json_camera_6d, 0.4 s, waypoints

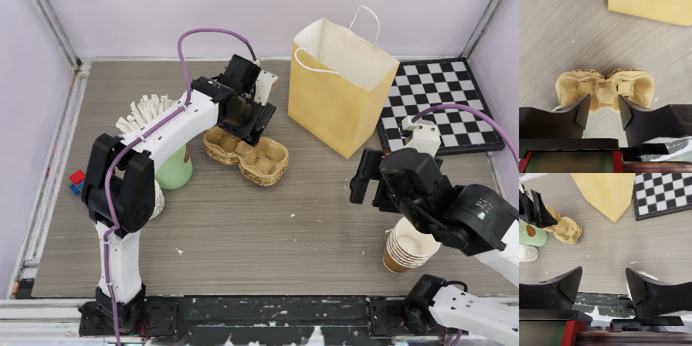R 220 23 795, -9 -37 92, 98 12 15, 87. L -31 -92 1007, 28 5 96, 83 48 -27, 55. Camera 951, -1 -49 -87
{"right": {"position": [0.220, 0.023, 0.795], "rotation": [0.164, -0.920, -0.356, 0.982, 0.118, 0.146], "gripper": 0.087}, "left": {"position": [-0.031, -0.092, 1.007], "rotation": [0.474, -0.876, -0.091, 0.833, 0.480, -0.275], "gripper": 0.055}}

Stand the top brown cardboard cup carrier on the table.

{"right": {"position": [0.220, 0.022, 0.795], "rotation": [0.164, -0.920, -0.356, 0.982, 0.118, 0.146], "gripper": 0.087}, "left": {"position": [-0.031, -0.073, 1.035], "rotation": [0.475, -0.878, -0.060, 0.838, 0.472, -0.274], "gripper": 0.055}}
